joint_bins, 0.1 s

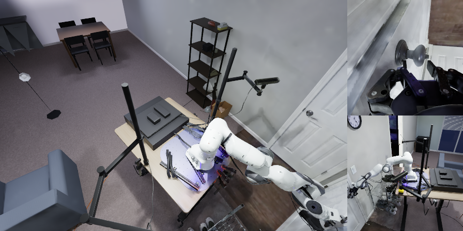R joints 16 98 24 -37 27 170 -91, 362 -787 -107, 51 -49 -71, 41 86 -29, 51. Camera -542 -226 1141, 47 49 -73, 73 -68 0

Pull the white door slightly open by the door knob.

126 126 130 123 128 131 125 150
